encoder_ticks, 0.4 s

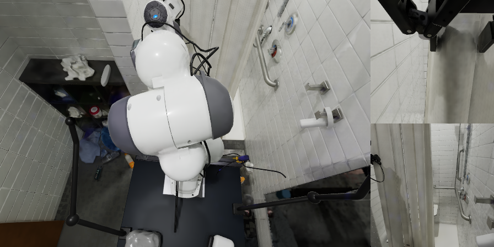R joints -5 -26 18 -148 -8 175 19, 553 139 882, 79 8 -60, 8 -100 -3, 57. Camera -223 -5 1390, 46 3 -89, 6 -100 0
1995,1753,2258,362,1963,4042,2263,57

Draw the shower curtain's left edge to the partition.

1941,1770,2347,402,1932,4015,2316,17
